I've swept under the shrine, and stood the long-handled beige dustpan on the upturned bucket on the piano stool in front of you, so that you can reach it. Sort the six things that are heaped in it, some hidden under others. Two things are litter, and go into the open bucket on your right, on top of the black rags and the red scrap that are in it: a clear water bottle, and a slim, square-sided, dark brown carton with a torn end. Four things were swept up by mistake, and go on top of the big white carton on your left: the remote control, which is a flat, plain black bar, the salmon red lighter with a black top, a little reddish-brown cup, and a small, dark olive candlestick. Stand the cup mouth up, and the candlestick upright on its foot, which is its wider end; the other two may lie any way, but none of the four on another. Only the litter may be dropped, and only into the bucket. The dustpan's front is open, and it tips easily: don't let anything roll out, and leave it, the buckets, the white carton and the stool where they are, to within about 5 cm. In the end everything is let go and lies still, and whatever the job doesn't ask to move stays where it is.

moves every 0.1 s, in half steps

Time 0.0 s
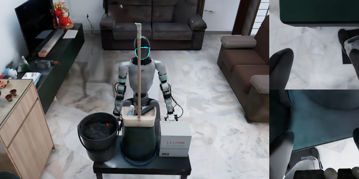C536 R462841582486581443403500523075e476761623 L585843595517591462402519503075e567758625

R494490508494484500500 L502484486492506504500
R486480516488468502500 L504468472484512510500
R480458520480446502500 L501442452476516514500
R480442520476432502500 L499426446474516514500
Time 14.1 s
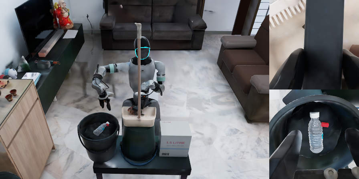C536 R451770564514599490580483442055e441713608 L514769566475565429416522550045e555756614

L506502504e510498496
L496500506
L494500506
L496500504
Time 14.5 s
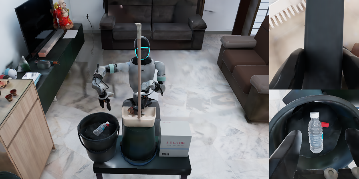C536 R451770564514599490580483442055e441713608 L514769566475566429416523550045e556756613

L498502504
hold
hold
hold
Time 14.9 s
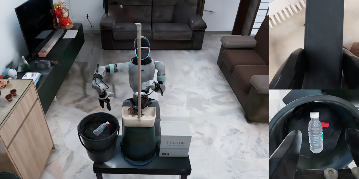C536 R451770564514599490580483442055e441713608 L514769567475566429417523551045e557756613

hold
L516484494498502506490
L530468490496504512490
L552450481496506518490
L562438477496508520490
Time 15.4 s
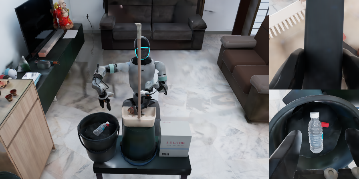C536 R451770564514599490580483442055e441713608 L521764564470563428416518551045e563754612

L584440463498504518490e602450481
L593446455502504516490e616432489
L597462447508498514490
L585474443514496516490
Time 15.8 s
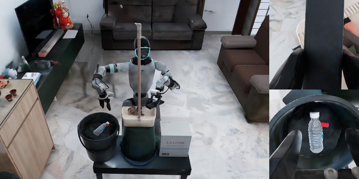C536 R451770564514599490580483442055e441713608 L538757557465564432416511553045e581744611

L597502433518492508490
L609522425520488502490e542438498
L595562429524488496490
L579592433528490494490
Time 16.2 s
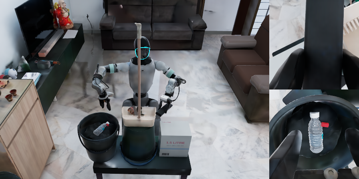C536 R451770564514599490580483442055e441713608 L554764546467573440413502550045e586735609

L551614445528494490490
L540620456526496486490
L520610470522500484490
L518598478518500482490
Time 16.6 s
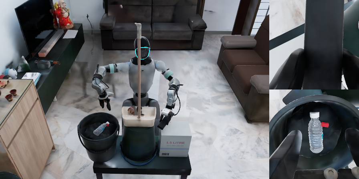C536 R451770564514599490580483442055e441713608 L556786540472584454414499550045e579736602

L514578486512500486490
L518564488506498490490
L518542490500498494490
L516528490
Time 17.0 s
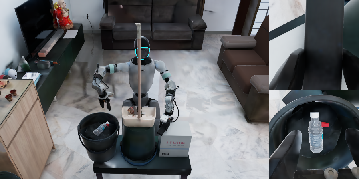C536 R451770564514599490580483442055e441713608 L556798539476587458413500550045e571738598

L514514490
L510512492
L510504494498500498530
L510498494500500498530
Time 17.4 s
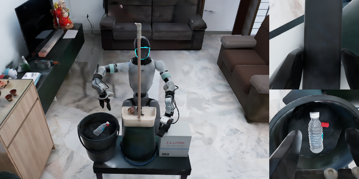C536 R451770564514599490580483442055e441713608 L556800539474587457414500551059e569739598

L512496496500500496524
L516496498500498496506
L514496498
L512496498
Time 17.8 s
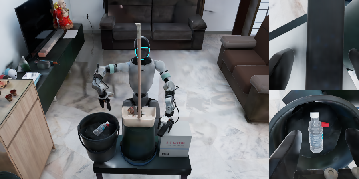C536 R451770564514599490580483442055e441713608 L557800539475587457414500551074e570739598

L508496496
L506496496
L504496496
hold
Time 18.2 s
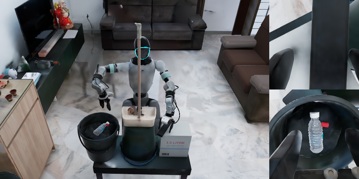C536 R451770564514599490580483442055e441713608 L558800538477587457413501550074e570739598

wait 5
L496482508
L492464514
L498440518498508500500
L500428520498518502500
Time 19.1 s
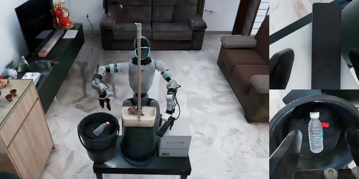C536 R451770564514599490580483442055e441713608 L560792540477587456415504553074e576737600

L506422528494540500500
L496422536492558502500
L484420544488576500500
L475418548486586498500
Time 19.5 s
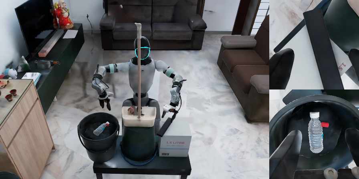C536 R451770564514599490580483442055e441713608 L561777546463585462438508578074e586729605

L465420554484590496500
L457426556482590496500
L443434555480590496490
L435442553480590496490
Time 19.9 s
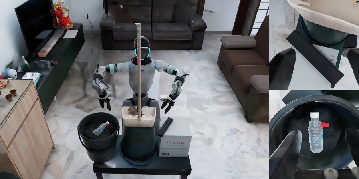C536 R451770564514599490580483442055e441713608 L553764555449583478488518598067e591722608

L423458551478588496488
L419470549476586496492
L411488547474586498489
L408500543472584498492
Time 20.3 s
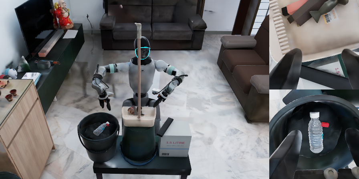C536 R451770564514599490580483442055e441713608 L537759563443582496540532586052e588722605

L412520539470582498490
L418532535468582496493
L432546529468578496490
L444554523466574496493
